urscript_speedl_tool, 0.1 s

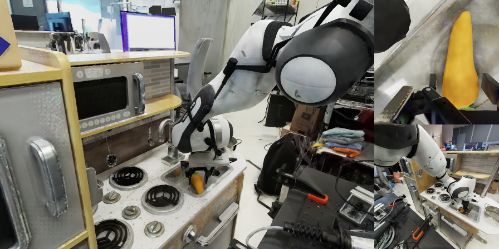R 63 532 742, -1 99 10, -99 0 -17, 58. Camera 552, 2 37 93, 100 -4 0

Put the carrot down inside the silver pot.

speedl(in_tool([0.000, 0.000, 0.000, 0.00, 0.00, 0.00]), a=5)
rq_move(78)
